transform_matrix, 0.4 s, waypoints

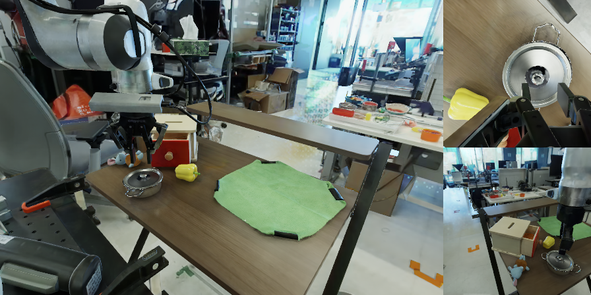R 500 194 90, -1 -1 -100, -75 66 0, 37. Camera 244 -343 379, 65 64 -41, 72 -70 3
matrix: -0.659 -0.752 -0.010 0.500 -0.752 0.659 -0.005 0.194 0.011 0.004 -1.000 0.090; gripper: 0.037

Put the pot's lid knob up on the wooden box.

matrix: -0.657 -0.753 -0.009 0.498 -0.753 0.658 -0.003 0.194 0.008 0.004 -1.000 0.043; gripper: 0.036
